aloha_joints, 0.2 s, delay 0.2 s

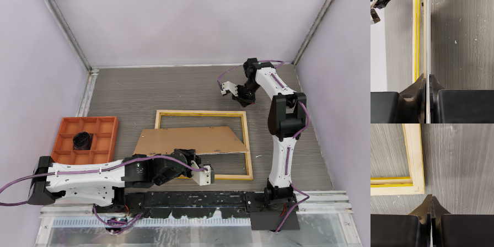R joints 6 126 106 -66 -15 -80, 436 -242 59, 4 28 -96, 100 -6 3, 0. L joints -83 62 49 -20 -25 41, 132 3 214, 51 -70 -50, -70 0 -72, 6. Camera -172 15 954, 50 2 -87, -1 -100 -2
[-1.448, 1.085, 0.850, -0.347, -0.432, 0.712, 0.06, 0.107, 2.200, 1.855, -1.148, -0.266, -1.394, 0.00]

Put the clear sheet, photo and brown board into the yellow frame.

[-1.449, 1.146, 0.744, -0.082, -0.479, 0.905, 0.00, 0.116, 2.198, 1.850, -1.185, -0.245, -1.391, 0.00]
